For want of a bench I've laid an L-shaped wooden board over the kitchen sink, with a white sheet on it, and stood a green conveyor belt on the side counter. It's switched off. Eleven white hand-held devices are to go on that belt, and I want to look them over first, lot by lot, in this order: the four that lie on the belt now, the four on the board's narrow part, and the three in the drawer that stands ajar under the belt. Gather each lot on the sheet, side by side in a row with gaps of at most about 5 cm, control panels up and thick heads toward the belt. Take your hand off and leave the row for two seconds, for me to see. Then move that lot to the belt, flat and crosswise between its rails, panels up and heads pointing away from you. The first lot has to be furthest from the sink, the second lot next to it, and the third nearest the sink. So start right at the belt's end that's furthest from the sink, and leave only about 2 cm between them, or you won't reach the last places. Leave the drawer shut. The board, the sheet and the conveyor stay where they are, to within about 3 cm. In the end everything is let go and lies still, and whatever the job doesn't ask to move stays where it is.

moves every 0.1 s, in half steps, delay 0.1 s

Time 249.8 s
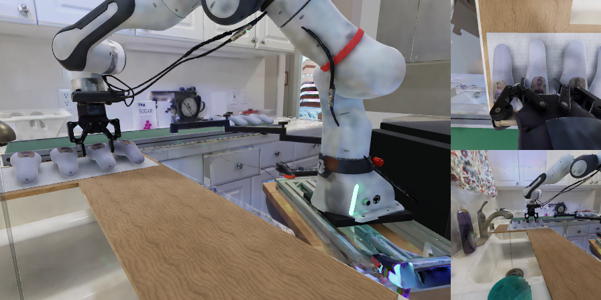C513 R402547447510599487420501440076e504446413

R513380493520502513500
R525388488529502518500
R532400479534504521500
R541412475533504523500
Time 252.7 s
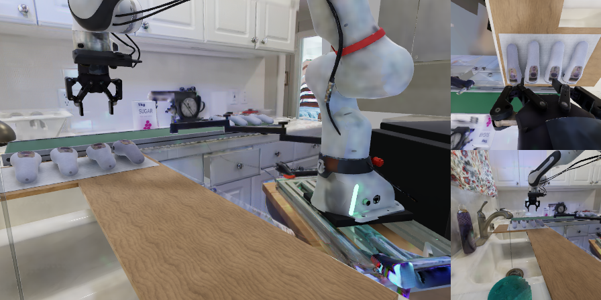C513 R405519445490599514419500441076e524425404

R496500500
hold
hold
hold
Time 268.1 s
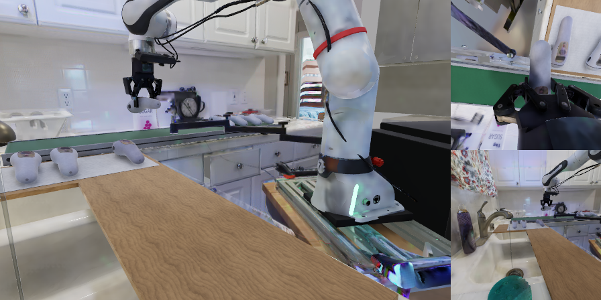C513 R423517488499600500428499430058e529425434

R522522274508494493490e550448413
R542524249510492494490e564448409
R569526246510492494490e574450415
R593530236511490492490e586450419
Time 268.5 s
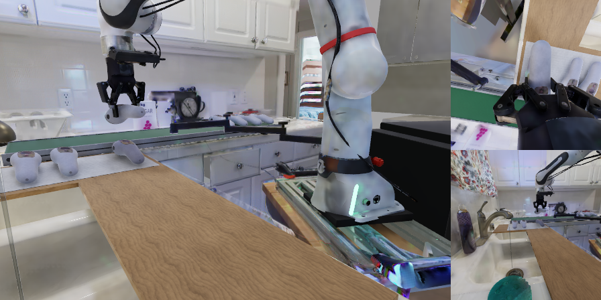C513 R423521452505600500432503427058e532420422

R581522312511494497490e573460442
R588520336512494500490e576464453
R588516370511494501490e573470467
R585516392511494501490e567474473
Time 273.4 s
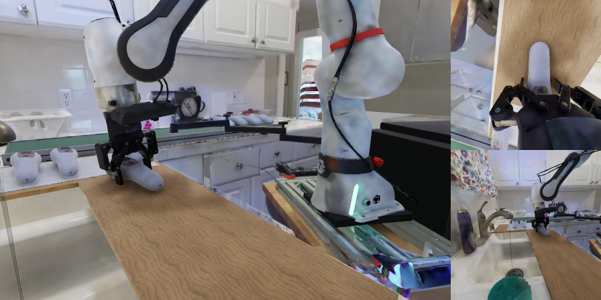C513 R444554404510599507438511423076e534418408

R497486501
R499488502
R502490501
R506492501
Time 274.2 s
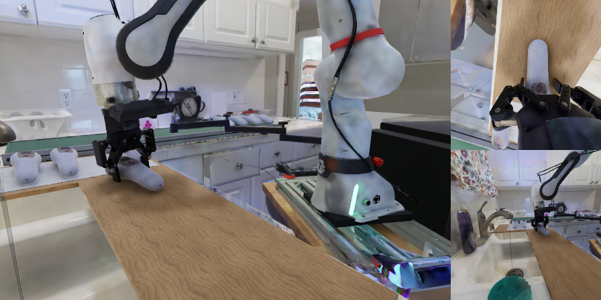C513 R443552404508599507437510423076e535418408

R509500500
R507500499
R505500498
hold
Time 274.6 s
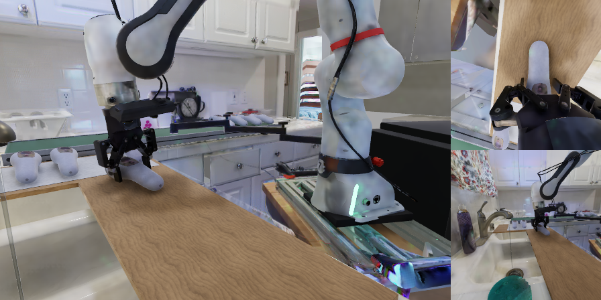C513 R444552404509599507437511423076e535418408

hold
hold
R497486496
R496472495
R494438494500500504500
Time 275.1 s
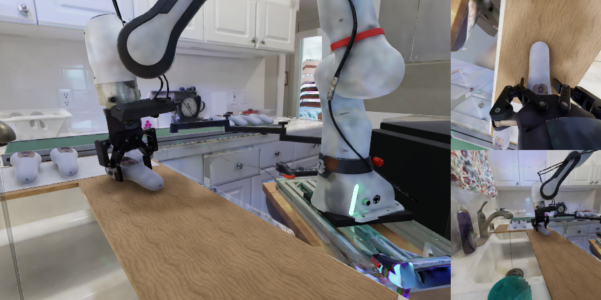C513 R444551405509599507437511423076e537417408

R489408491501500507500
R489410494497498521500
R491420500498498533500
R499454502498500529500
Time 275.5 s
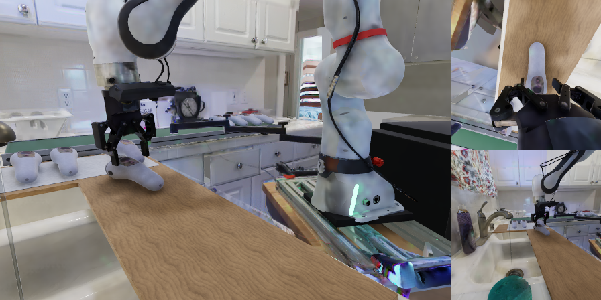C513 R442541404504600507437508423076e542414409

R505482503498500520500
R504498502499500511500
R495506502501500507500
R489506503
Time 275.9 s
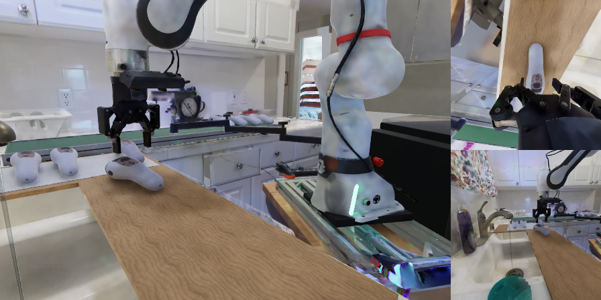C513 R444536404496600505437502423076e550412409

R487506502
R487504502
R492504502
R493504501
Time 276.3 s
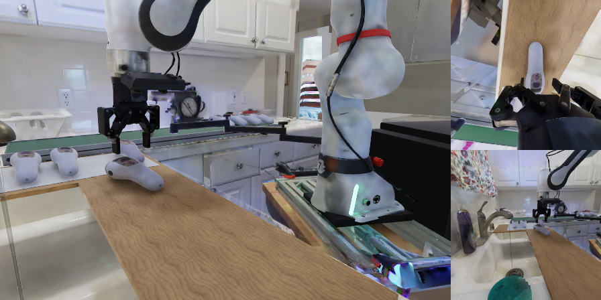C513 R443536404494600506437500422076e550412409

R496504500
R496504500
R498504499
R498504499
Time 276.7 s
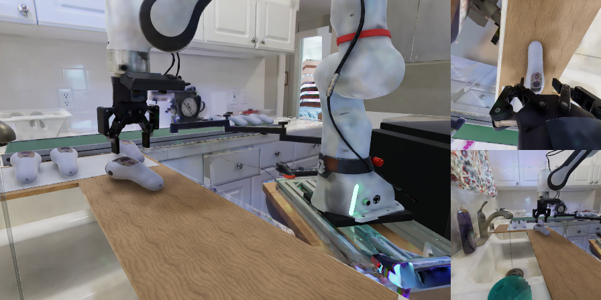C513 R443537404493600506437500423076e550412409

R498502499
hold
hold
hold
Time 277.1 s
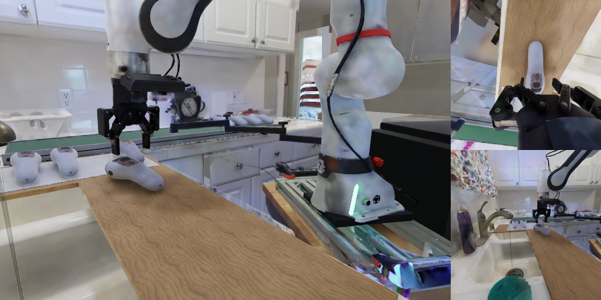C513 R443537404493600506437500423076e549412409

R496498498
R496498498
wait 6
R502516501500498500500
R503530504500496500500
R502542505500494500500
R502552505500492500500
R503554506500494500500
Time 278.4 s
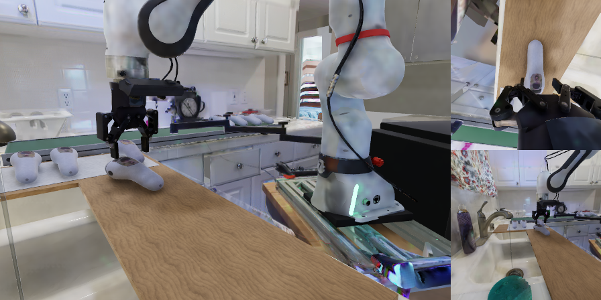C513 R442541404494600506437501422076e546413409

R502554508
R502556508
R503556511
R503548511
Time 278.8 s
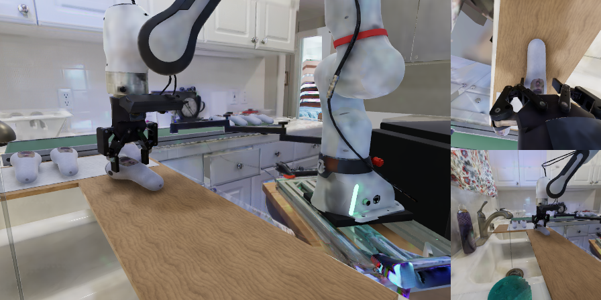C513 R442548404494600506438501422076e542414409

R503538511
R504522509
R504510509
R504502509
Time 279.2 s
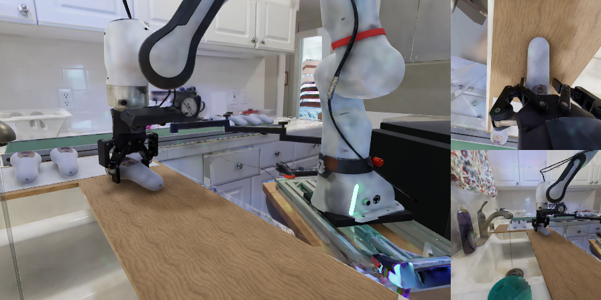C513 R442554404494600506438501421076e538416408

R504498509
R504498509499498502460
R506498510499498502460
R507498508499498502460
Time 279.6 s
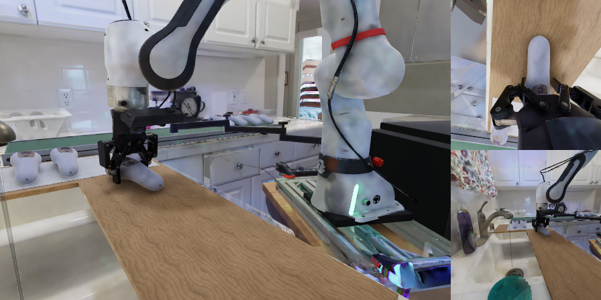C513 R441554405494600506438501421067e538416408

R507498504499498502460
R506496501498498499460
R506496501498498499460
R506496501498500499460
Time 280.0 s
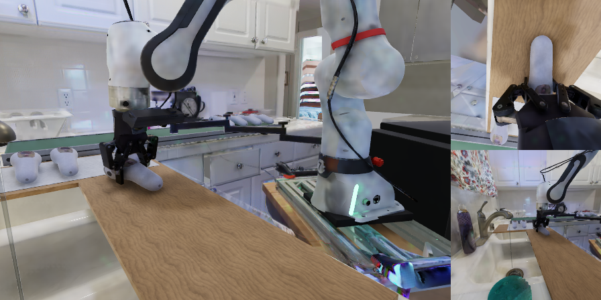C513 R441554405493600506439500421061e538416409

R506496501
R505496498
R502496496
R500496496
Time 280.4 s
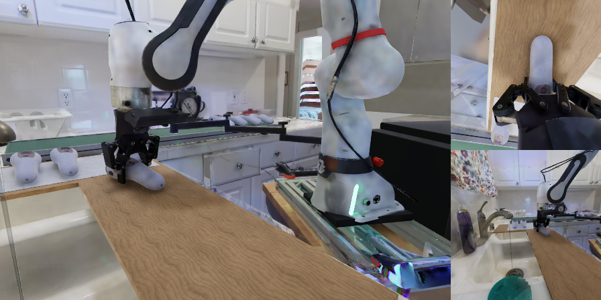C513 R442554406493600506439500421061e538416409

R499482493
R499470493
R501430494
R504396493
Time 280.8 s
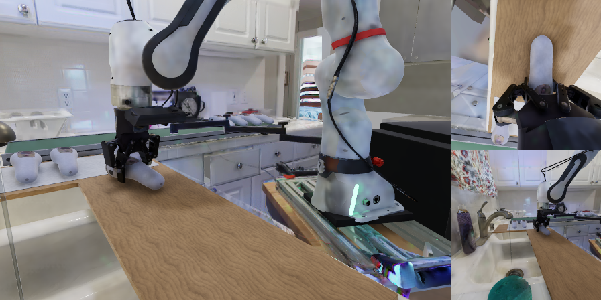C513 R442553406493600505439500421061e540415409

R504366493
R504350493
R504346493
R505350491
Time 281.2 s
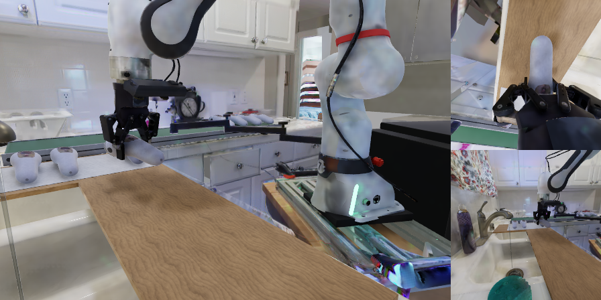C513 R443534405493600505439500421061e551411410

R502394492
R497438494
R494474494
R491496495
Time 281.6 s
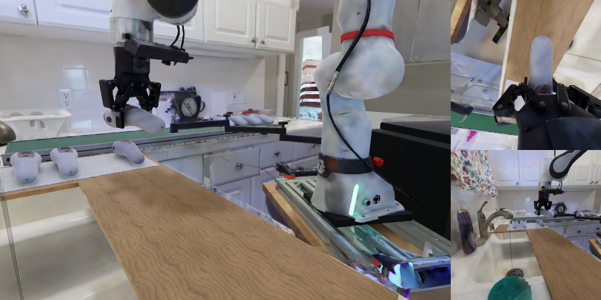C513 R445521405492600505439499421061e560409410

R490500497
R489500496
R489500496
R487500495
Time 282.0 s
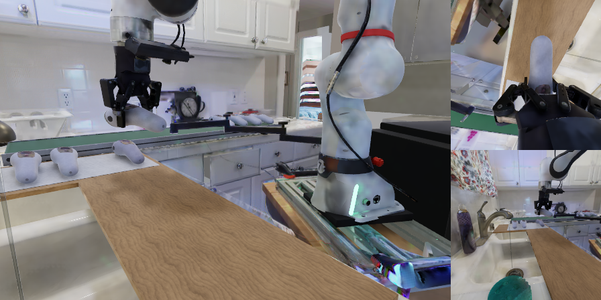C513 R445521405493600505439499421061e560409410

R489500496
R492500498
hold
hold
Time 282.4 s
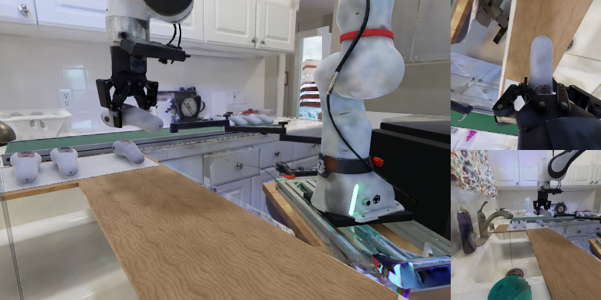C513 R443521404493600505439500421061e558410410

hold
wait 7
R497496510e499500502
R481492535e486502504
R455486578502504501490e467506507
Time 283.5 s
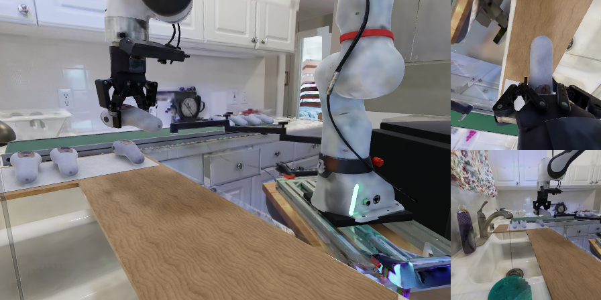C513 R443521405493600505439500421061e557410411

R428478631503506499490e441514516
R405476690502508496490e414522528
R392480749502510496490e389534544
R413494694502506496490e404530538
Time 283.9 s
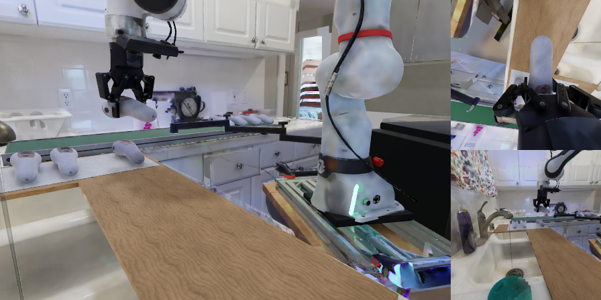C513 R436516423493600506435500424061e554411413

R420500723500506496490e396540557
R434502756498506495490e393552578
R448502698e416544566
R465502755498506499490e416556591
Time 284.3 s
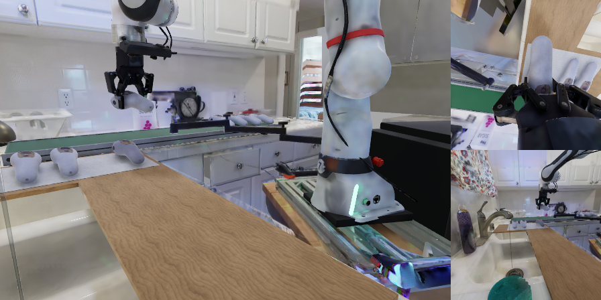C513 R428514459494600508430502428061e542415420

R495506799498508499490e421568614
R497506734e438558596
R530510777496506498490e446572619
R565516801496506498490e459584637
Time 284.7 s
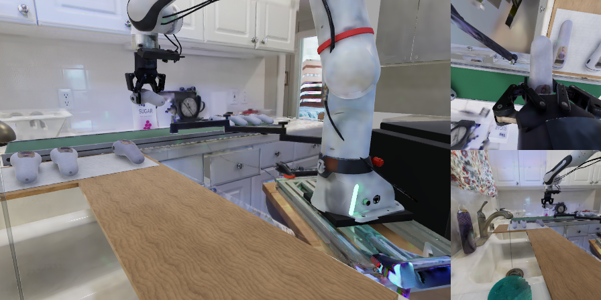C513 R430513503496600508426502433061e534422435

R548516728e469570611
R583520756497506501490e482582627
R613524759497506501490e497590633
R581520693e499574605
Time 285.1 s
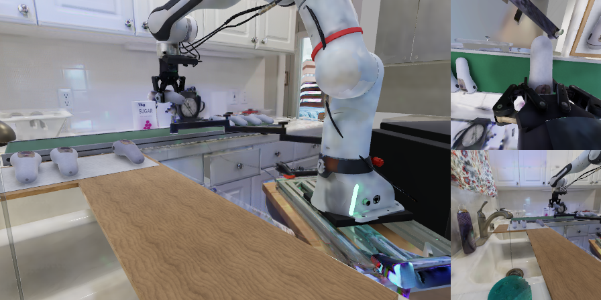C513 R443513536498600509423504437061e532429448

R610522702498504504490e513580610
R621526690498504504490e523582607
R632524683e530584603
R625524658498502504490e532578591
